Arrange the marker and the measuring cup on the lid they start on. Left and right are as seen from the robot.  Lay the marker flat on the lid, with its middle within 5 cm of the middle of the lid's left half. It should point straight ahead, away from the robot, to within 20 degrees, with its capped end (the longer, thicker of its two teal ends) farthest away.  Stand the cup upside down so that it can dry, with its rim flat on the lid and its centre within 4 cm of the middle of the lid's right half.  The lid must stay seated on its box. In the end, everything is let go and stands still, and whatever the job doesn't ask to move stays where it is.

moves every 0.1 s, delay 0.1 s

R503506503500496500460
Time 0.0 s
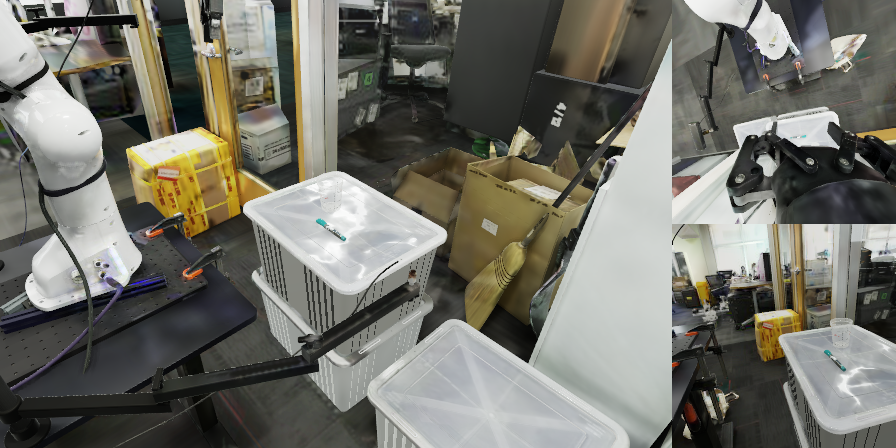C534 R431556510496595470458525587089e370490431

R507513506500492500460
R516529514501481500460
R524544521500471499466
R531560528499461498475
R536571533497454498485
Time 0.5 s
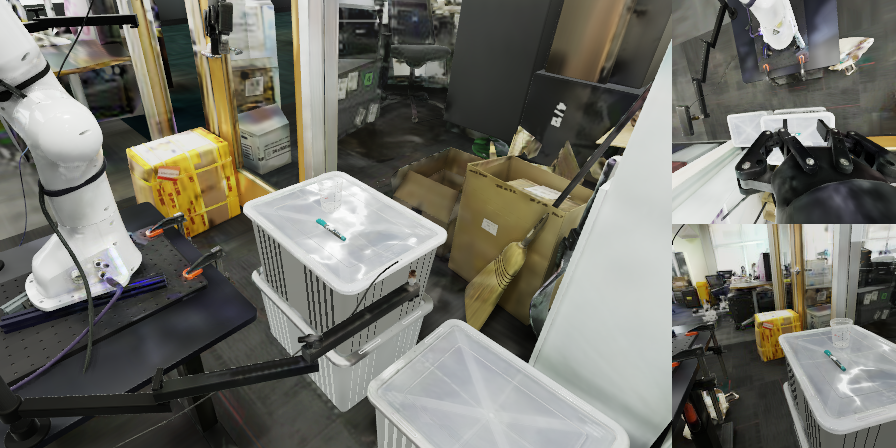C534 R435564514501596471443524579052e372490433

R538577536495450499494
R539579537493449499500
R540578538491448500500
R540577539489448500500
R540576540487448500500
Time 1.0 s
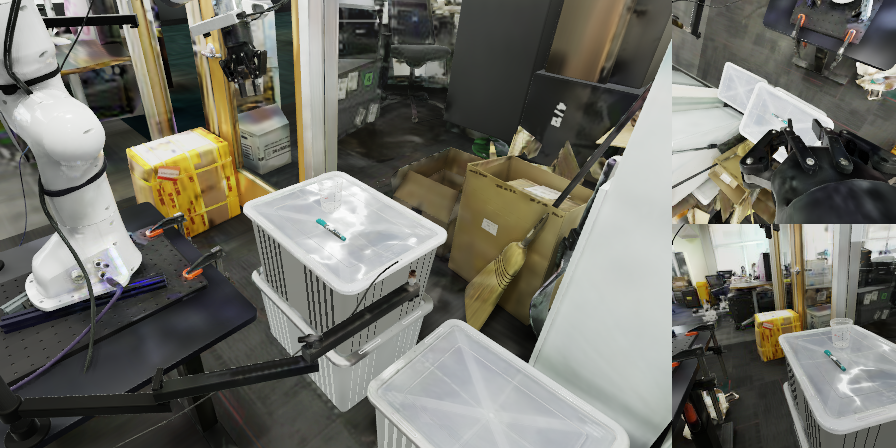C534 R450592526521594471409529530042e383491445

R540576542486449499500
R540577543484450499500
R541576545482451500500
R543576547480452500500
R545577549478453499500
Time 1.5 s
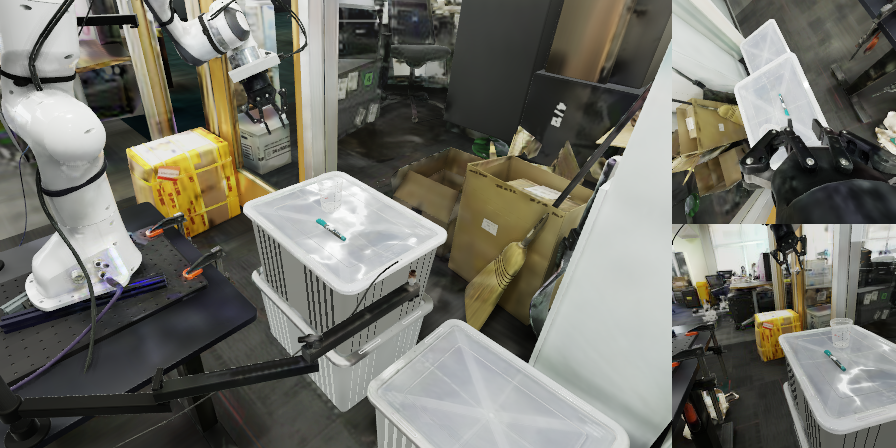C534 R463621538541587473411531465042e399500463

R546578550476454499500
R547579550474455498500
R544573547475459498500
R542567545476463498500
R534551538481472498500
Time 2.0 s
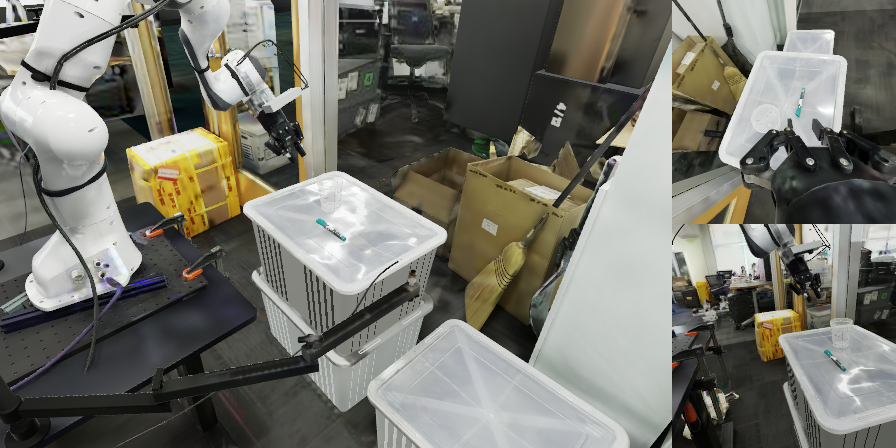C534 R478651553558577475450510414042e413520483

R528536531485479498500
R521519523491487498500
R515505516495493498500
R511498511497496498500
R509494507498497498500
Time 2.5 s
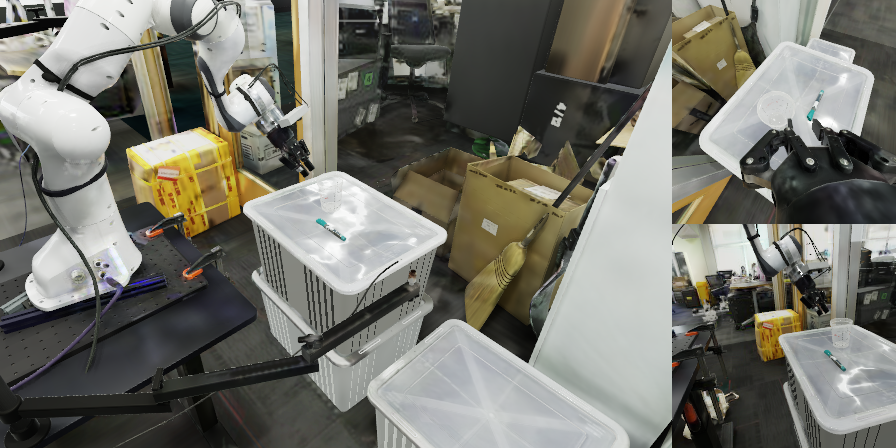C534 R483662559562575477464501407042e417532491

R507495505498498498500
R506496504498498498500
R504497503
R503498502
hold
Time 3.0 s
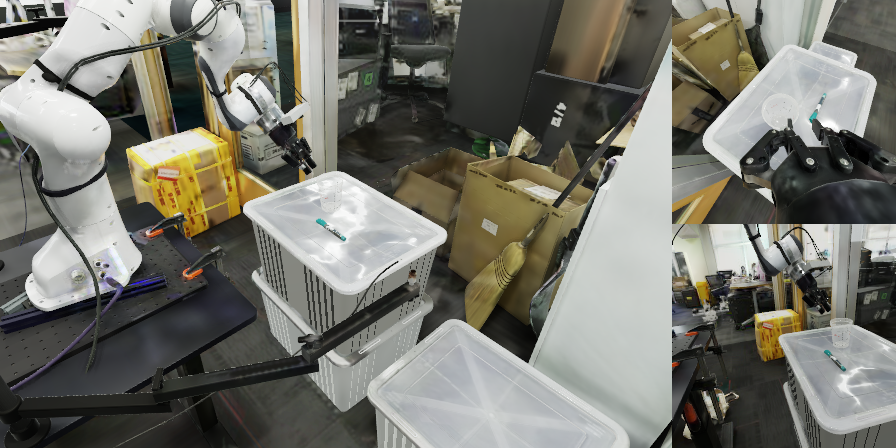C534 R485660561563574477466500406042e417532492

hold
hold
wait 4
R503504498
R507507496
R515515493
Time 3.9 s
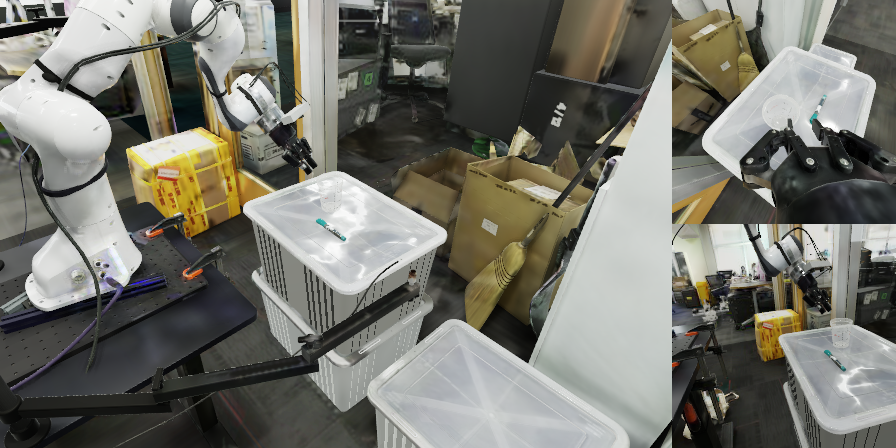C534 R486661561564573477467499406042e417533492

R520522492
R525530491
R527536492
R524536495503500502500
R520533498504500502500
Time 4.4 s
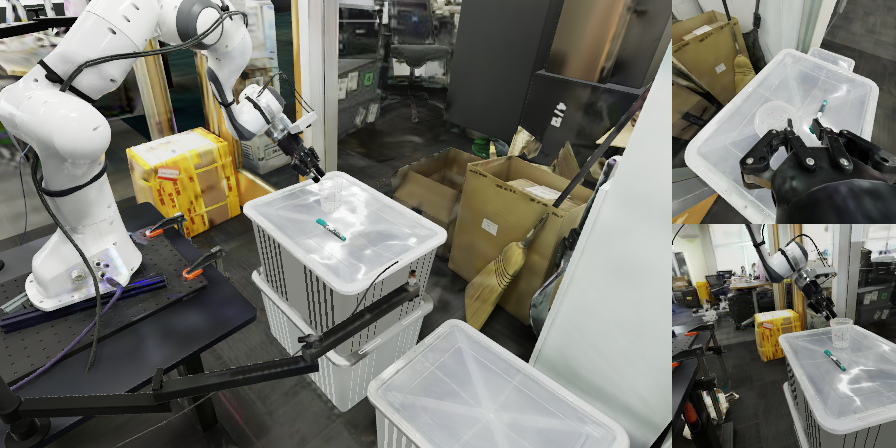C534 R493667556565571474466497406042e419538493

R514526501504500502500
R510519504504500502500
R505512505505500502500
R503508506505499502500
R501506505505499502500
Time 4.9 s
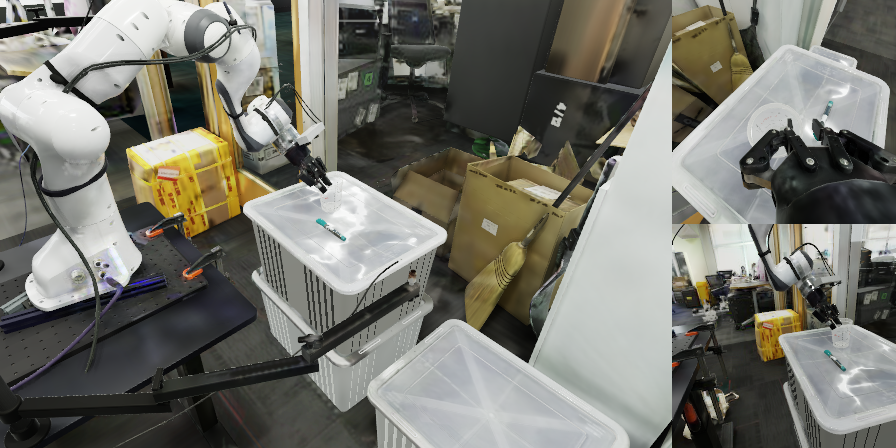C534 R498674555565571474466497406042e422544494

R500505504504500502500
R500505503504500502500
R500505503504500502500
R500505502504500502500
R500504500503501501500
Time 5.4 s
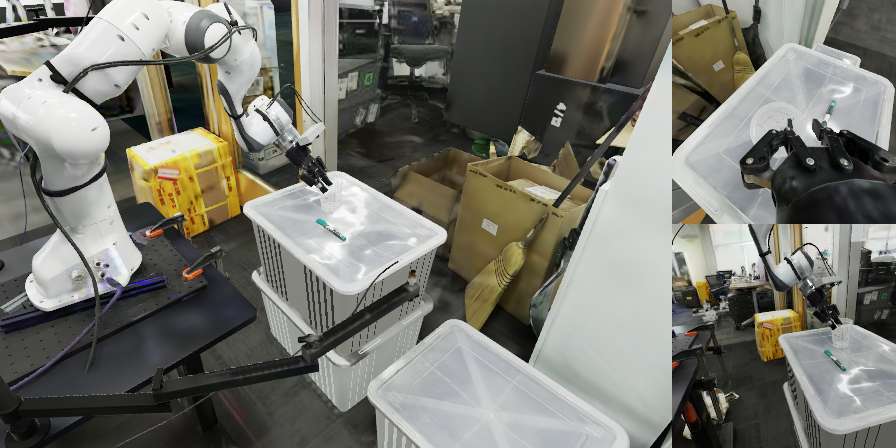C534 R498675556565572476467498406042e422545494

R499502500
R498501500
R497500501
R497499501
R498499500
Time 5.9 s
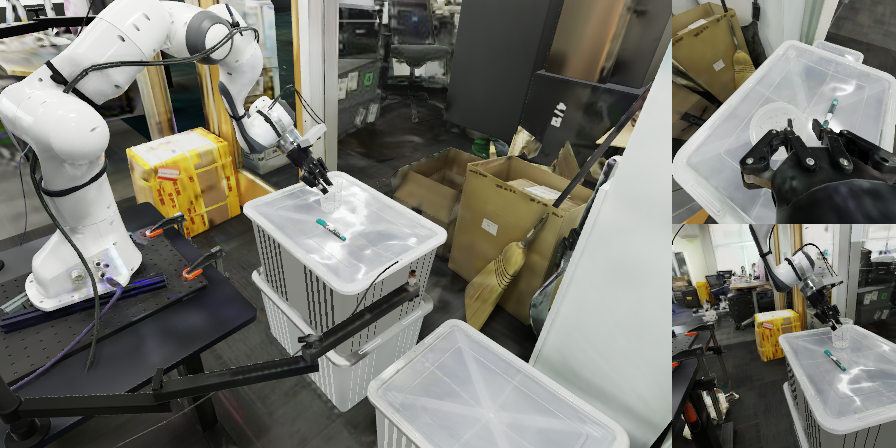C534 R499676556564573477466500406042e423545494

R498499500
hold
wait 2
R500499498
R500499498499500500460
R500499498499500500460
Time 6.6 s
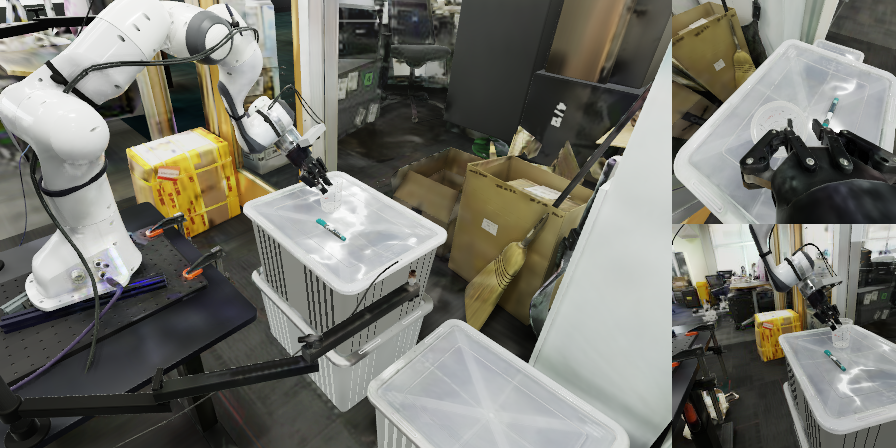C534 R498676556564573477466500406040e423545494

R500499498499500500461
R500499498499500500471
R500499498499500500480
R500499498499500500489
R500499498499500500492
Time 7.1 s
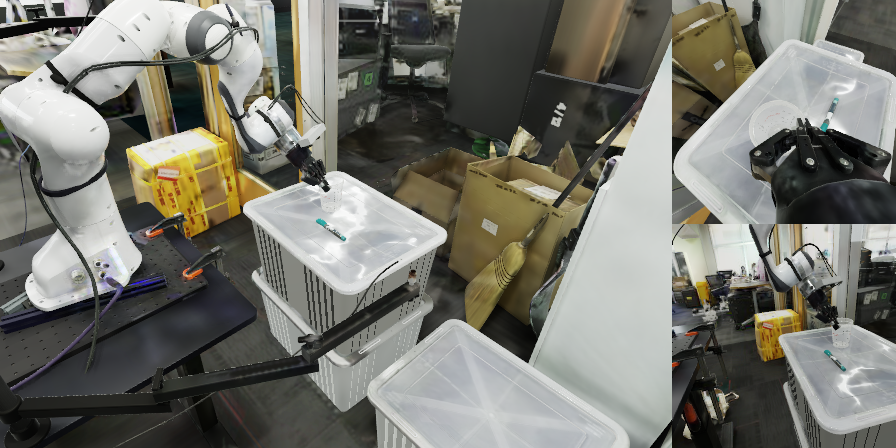C534 R498676556564573477466500406008e423545494

R500499498499500500492
R500499498499500500492
hold
hold
hold
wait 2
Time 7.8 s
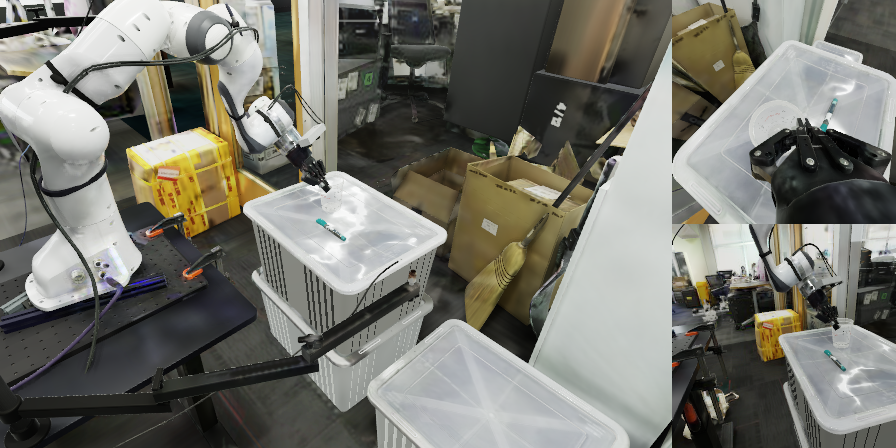C534 R498676556564573477466500406008e423545494

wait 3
R499495500
R499490500
R503482490504501504492
R507474482508502508492
R515471462516504517492
R520472446522506524492
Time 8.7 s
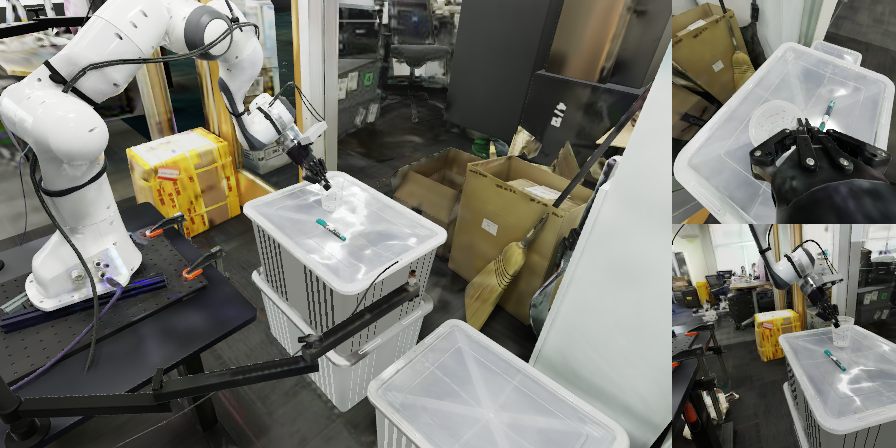C534 R499672553562575478465501406008e425541489

R525480429528508531493
R526487419531509535493
R524497417533510537493
R522504423532511536493
R514504451525508526493
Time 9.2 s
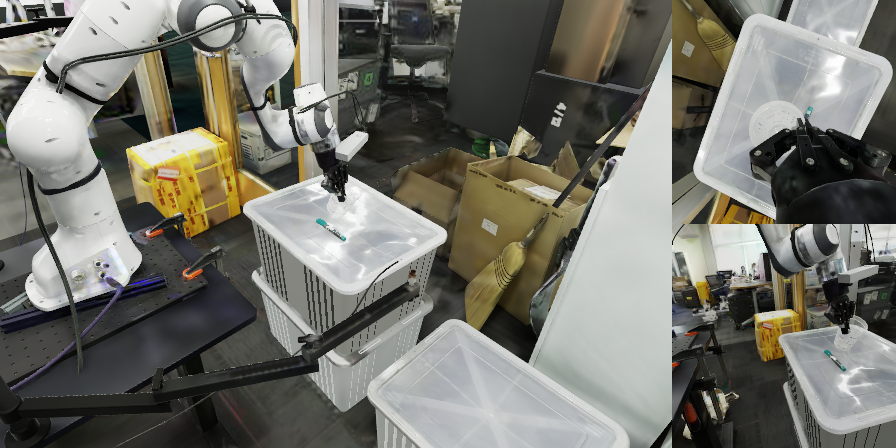C534 R510669524524597498452510413008e441530460

R516510458525509527493
R517518459526510530493
R521527452527511537493
R532534443528512539493
R537541448526512535493
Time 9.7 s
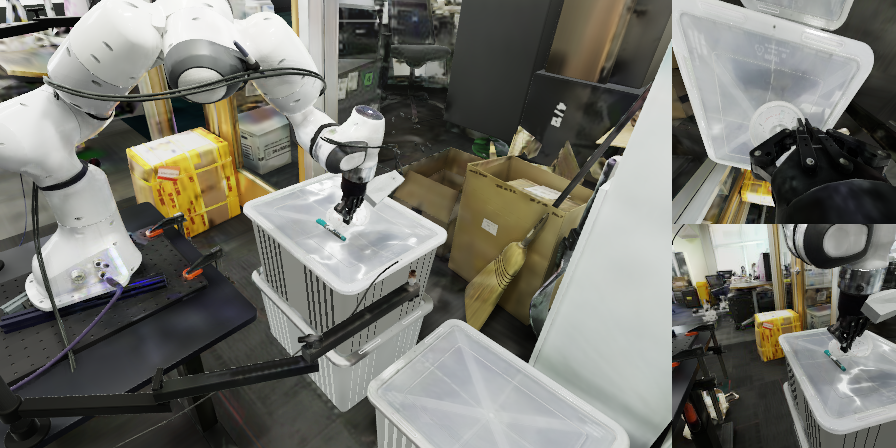C534 R513672499484596522438507422008e451538426

R536548459523512531493
R529549480517509523493
R523546495512507516493
R518536506508505508493
R516525509504504504493
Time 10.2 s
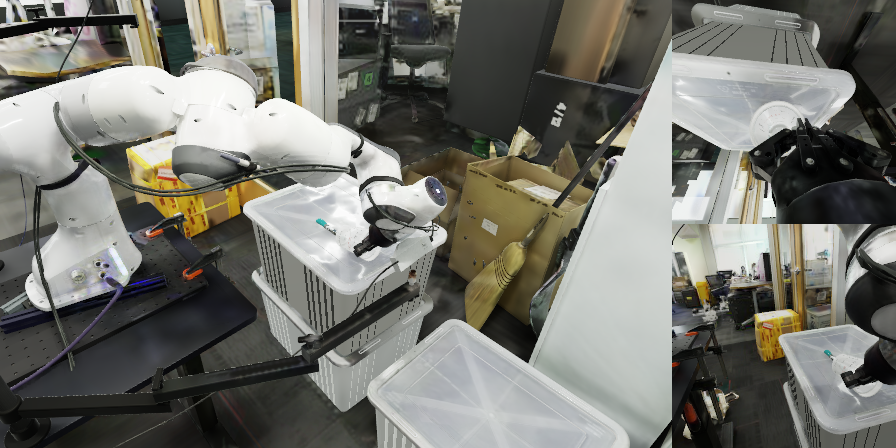C534 R520686482456579544429500429007e457565413

R514515508502503502493
R513508505
R512506502
R510506500
R509507499
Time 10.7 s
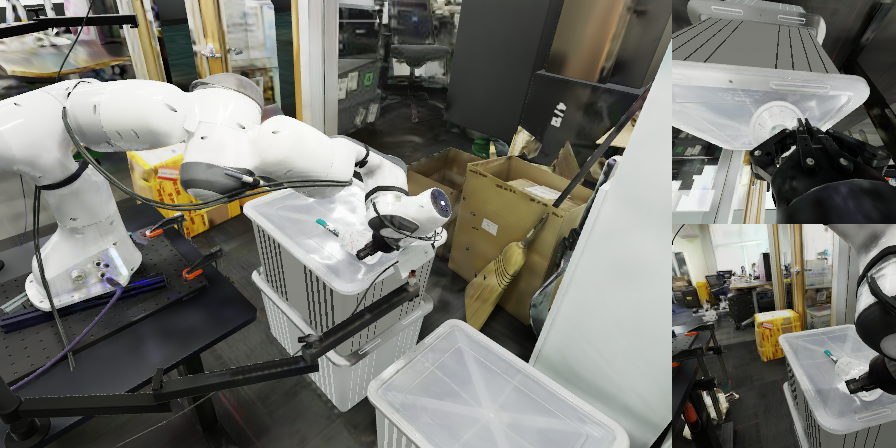C534 R521688485455577545429500430007e457572415

R508508500
R507508499
R507507498
R505504497
R504502496
